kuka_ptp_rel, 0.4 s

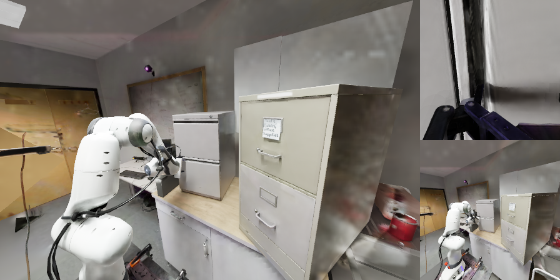R joints 14 17 13 -121 -141 142 61, 673 271 276, 95 7 -29, -30 0 -96, 88. Camera -86 -498 730, 81 54 -23, 54 -84 -5

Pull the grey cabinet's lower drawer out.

PTP_REL {A1 0.02, A2 -0.09, A3 0.06, A4 -0.16, A5 0.14, A6 -0.22, A7 -0.40}
